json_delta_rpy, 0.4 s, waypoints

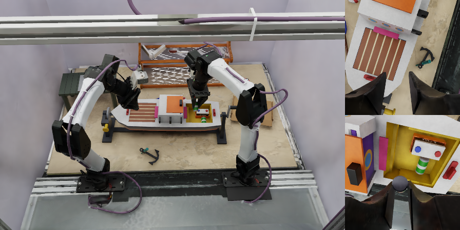R 269 -104 199, 16 15 -97, 14 -98 -13, 21. L 227 149 259, 19 -69 -70, -96 -28 1, 36. Camera -638 29 1172, 66 -2 -75, -4 -100 0

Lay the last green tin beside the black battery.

{"right": {"position": {"x": -15.4, "y": -1.2, "z": -15.0}, "rotation": {"roll": -6.5, "pitch": 6.5, "yaw": -7.4}, "grip": 0.00}, "left": {"position": {"x": -0.2, "y": -0.1, "z": -0.1}, "rotation": {"roll": 0.0, "pitch": 0.1, "yaw": 0.0}, "grip": 0.42}}
